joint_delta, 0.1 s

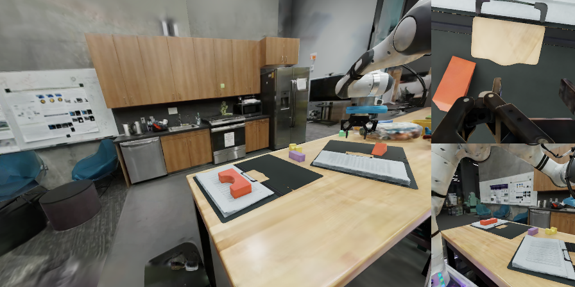R joints -37 26 -21 -95 11 120 11, 382 -546 86, -1 2 -100, 95 30 0, 64. Camera 152 499 369, 81 -51 -30, -56 -82 -10

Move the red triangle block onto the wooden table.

R485495482492508510536499
